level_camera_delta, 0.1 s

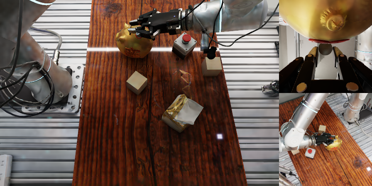R -34 579 508, -93 33 15, -15 1 -99, 24. Camera 725, -1 93 37, 100 1 0

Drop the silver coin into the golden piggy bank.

R499505500500500500476
